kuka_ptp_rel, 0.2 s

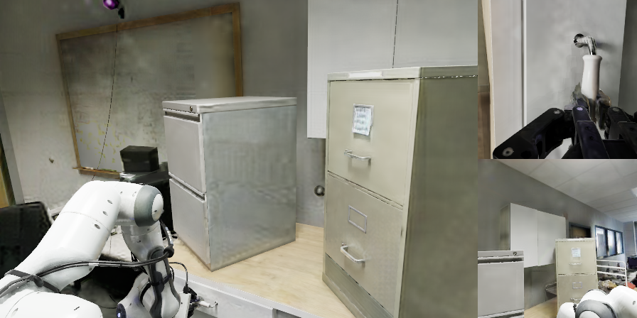R joints 21 58 5 -111 -143 121 74, 628 195 -87, 90 -13 -41, -41 -2 -91, 12. Camera -179 -560 753, 81 54 -24, 55 -84 -4

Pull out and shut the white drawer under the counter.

PTP_REL {A1 1.31, A2 -1.52, A3 0.94, A4 -5.54, A5 1.03, A6 -3.73, A7 2.14}
GRIP(0.1)
